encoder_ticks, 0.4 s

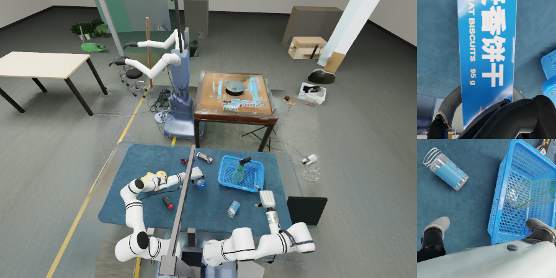R joints 9 -62 -2 -94 -87 87 -5, 328 -393 201, 43 39 -82, 88 1 47, 106, tips 0 67 144, -10 161 153, -14 80 84, -31 80 76, -48 86 70. L joints -71 -85 -8 -67 96 32 -12, 454 -2 132, -31 -38 -87, 61 -79 12, 46, tips 16 86 130, 34 131 146, 27 79 93, 41 82 81, 57 89 63. Camera -101 -62 1304, 64 0 -77, 2 -100 2
2149,1341,2030,974,1059,3042,1990,106,0,67,144,-10,161,153,-14,80,84,-31,80,76,-48,86,70,1246,1086,1954,1280,3136,2409,1917,46,16,86,130,34,131,146,27,79,93,41,82,81,57,89,63

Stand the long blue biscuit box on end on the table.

2149,1341,2030,974,1059,3042,1990,106,0,67,144,-10,161,153,-14,80,84,-31,80,76,-48,86,70,1292,1091,2023,1328,3206,2542,1549,0,16,86,130,34,131,146,27,79,93,41,82,81,57,89,63
